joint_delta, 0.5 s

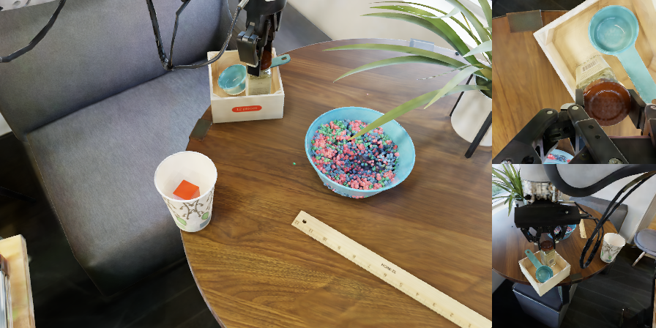R joints 22 28 4 -77 -3 104 70, 634 290 110, -2 0 -100, 70 71 -2, 46. Camera 394 -283 639, 21 56 -80, 94 -35 0

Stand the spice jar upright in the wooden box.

R500509499495499522503461
